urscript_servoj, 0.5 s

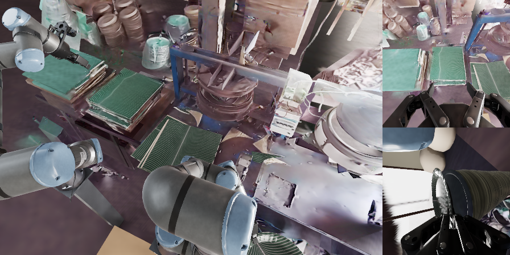R joints -84 -88 -146 -90 51 245, 139 -599 110, -55 -69 -46, 29 36 -89, 9. L joints -45 -53 -110 -85 71 41, 370 370 462, 48 2 -88, 1 -100 -2, 88. Camera -128 -456 1061, 54 29 -79, 47 -88 0
servoj([-1.4638, -1.5309, -2.5457, -1.5688, 0.8890, 4.2726]) # right
rq_move(228) # right
servoj([-0.7782, -0.9181, -1.9216, -1.4903, 1.2394, 0.7209]) # left
rq_move(0) # left

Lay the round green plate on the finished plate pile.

servoj([-1.4664, -1.6350, -2.5800, -1.4219, 0.8897, 4.2663]) # right
rq_move(255) # right
